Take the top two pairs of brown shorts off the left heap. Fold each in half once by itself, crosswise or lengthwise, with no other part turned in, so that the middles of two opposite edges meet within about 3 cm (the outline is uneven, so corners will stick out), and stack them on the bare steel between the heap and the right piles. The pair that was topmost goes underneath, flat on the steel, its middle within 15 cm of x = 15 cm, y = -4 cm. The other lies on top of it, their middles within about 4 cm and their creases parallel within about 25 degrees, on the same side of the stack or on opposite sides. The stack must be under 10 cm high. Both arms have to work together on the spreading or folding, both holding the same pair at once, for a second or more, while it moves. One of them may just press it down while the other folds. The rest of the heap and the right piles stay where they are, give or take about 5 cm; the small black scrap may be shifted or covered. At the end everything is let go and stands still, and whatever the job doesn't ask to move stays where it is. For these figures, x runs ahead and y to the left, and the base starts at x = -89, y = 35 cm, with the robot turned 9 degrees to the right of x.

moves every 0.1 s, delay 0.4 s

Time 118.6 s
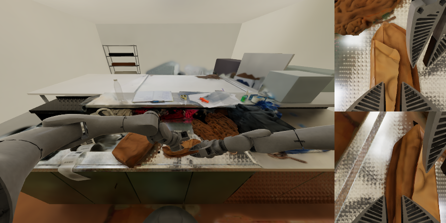C533 R537650354448578535470445578021e628533270 L524637358540581542522536409022e412541311 E500533

R524458520485506498500 L463467508489488496500
R528460527485509499505 L460471507490487496505
R530462530484511500505 L460475505490487497505
R524472526487508500500 L468482505492490498500
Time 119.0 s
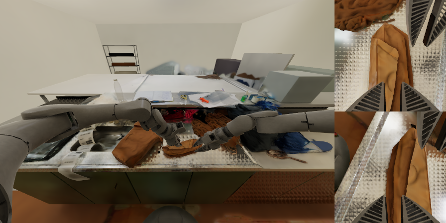C533 R543637353453586520470463588021e628526271 L518627357542585532528521406022e406532309 E500533

R517483518491505500500 L476487506495493499500e489482489
R507493508495503500500 L487494502497496499500e495487494
R500498503 L496493506
R498499500 L499498501
